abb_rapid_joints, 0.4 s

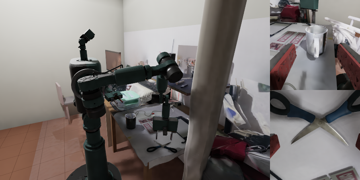R joints 8 81 116 86 113 -29 -3, 425 -282 68, 1 1 -100, -88 48 -1, 86. L joints -63 -91 92 -139 -71 82 65, 258 187 152, 24 -95 -21, -97 -24 1, 46. Camera -37 -916 680, 35 87 -34, 93 -37 0
T_ROB_R: MoveAbsJ [7.9,80.7,116.4,85.6,112.9,-29.3,-2.8], vmax, fine, tool0;
T_ROB_R: g_MoveTo 86.0;
T_ROB_L: MoveAbsJ [-62.6,-91.1,91.6,-139.3,-71.2,81.8,65.0], vmax, fine, tool0;
T_ROB_L: g_MoveTo 46.3;

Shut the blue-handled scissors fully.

T_ROB_R: MoveAbsJ [2.2,81.3,115.3,82.6,110.0,-26.9,-0.2], vmax, fine, tool0;
T_ROB_R: g_MoveTo 85.9;
T_ROB_L: g_MoveTo 46.0;
